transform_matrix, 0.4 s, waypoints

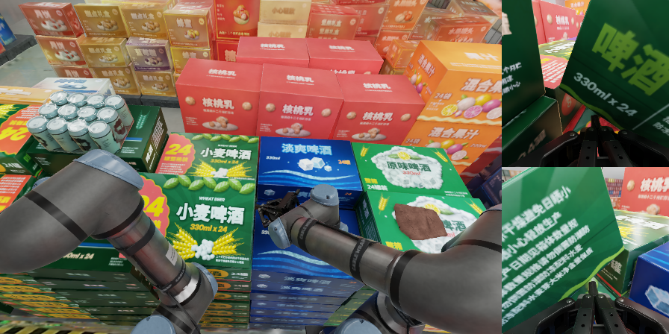R 431 -9 1069, 53 77 -35, 82 -57 0, 0. L 460 409 1067, 34 -87 -37, -93 -36 -2, 0. Camera -88 29 1857, 67 -1 -74, 1 -100 2
right matrix: 0.195 0.822 0.535 0.431 0.288 -0.569 0.770 -0.009 0.938 0.004 -0.348 1.069; gripper: 0.000
left matrix: 0.119 -0.933 0.339 0.460 -0.349 -0.359 -0.866 0.409 0.930 -0.015 -0.368 1.067; gripper: 0.000

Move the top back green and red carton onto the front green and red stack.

right matrix: 0.178 0.831 0.527 0.427 0.277 -0.556 0.783 -0.005 0.944 0.007 -0.329 1.072
left matrix: 0.101 -0.965 0.243 0.454 -0.367 -0.263 -0.892 0.404 0.925 0.001 -0.380 1.066; gripper: 0.001
